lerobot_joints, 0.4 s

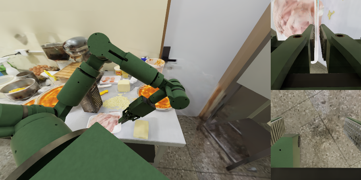R joints 122 -85 71 133 16 -145 -151, 371 -435 -85, 30 -1 -95, 1 -100 1, 85. L joints -42 103 36 -83 -151 103 -107, 303 278 39, -36 57 -74, 52 -54 -67, 8. Torso joints 25. Base. Head 35 38. Camera 99 34 504, 64 46 -62, 57 -82 -1
{"right_j1.pos": 122.4, "right_j2.pos": -85.0, "right_j3.pos": 71.4, "right_j4.pos": 133.5, "right_j5.pos": 15.7, "right_j6.pos": -145.2, "right_j7.pos": -151.0, "right_grip.pos": 100, "left_j1.pos": -41.8, "left_j2.pos": 103.4, "left_j3.pos": 36.4, "left_j4.pos": -83.1, "left_j5.pos": -151.1, "left_j6.pos": 103.1, "left_j7.pos": -107.0, "left_grip.pos": 9, "t1.pos": 25.1, "forward.pos": 0.0, "left.pos": 0.0, "turn_left.pos": 0.0, "pan.pos": 35.0, "tilt.pos": 37.9}

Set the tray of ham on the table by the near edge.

{"right_j1.pos": 122.4, "right_j2.pos": -85.0, "right_j3.pos": 71.4, "right_j4.pos": 133.5, "right_j5.pos": 15.7, "right_j6.pos": -145.2, "right_j7.pos": -151.0, "right_grip.pos": 100, "left_j1.pos": -35.8, "left_j2.pos": 105.7, "left_j3.pos": 35.9, "left_j4.pos": -78.5, "left_j5.pos": -147.9, "left_j6.pos": 107.0, "left_j7.pos": -109.2, "left_grip.pos": 19, "t1.pos": 25.1, "forward.pos": 0.0, "left.pos": 0.0, "turn_left.pos": 0.0, "pan.pos": 34.9, "tilt.pos": 37.8}
